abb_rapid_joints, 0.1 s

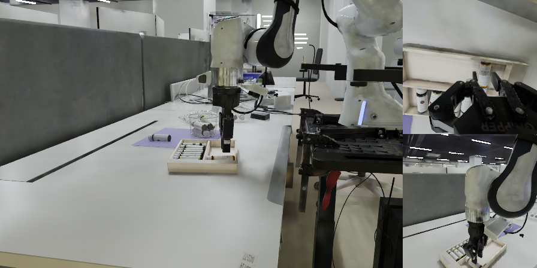R joints 29 25 7 -137 -8 163 26, 396 295 51, 0 0 -100, -26 97 0, 35. Camera 228 1377 306, 21 -96 -20, -98 -21 0
MoveAbsJ [28.7,25.2,7.0,-136.8,-7.7,162.7,26.0], vmax, fine, tool0;
g_MoveTo 35.0;

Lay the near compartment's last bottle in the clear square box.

MoveAbsJ [30.7,29.0,5.4,-134.0,-8.3,163.7,28.5], vmax, fine, tool0;
g_MoveTo 35.6;
